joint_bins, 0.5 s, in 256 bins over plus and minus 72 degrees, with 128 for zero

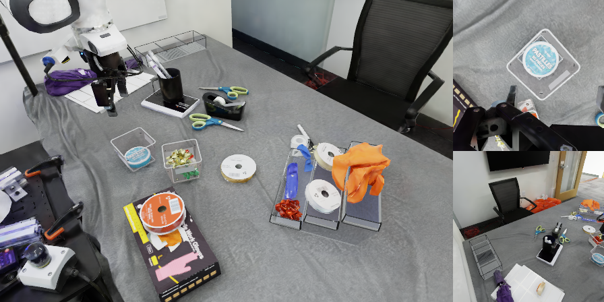R joints 5 -15 -5 -156 -1 142 41, 392 5 201, 0 2 -100, 65 76 2, 85. Camera 234 -709 631, 42 61 -67, 80 -60 -4

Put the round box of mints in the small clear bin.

129 128 127 128 128 128 128 246
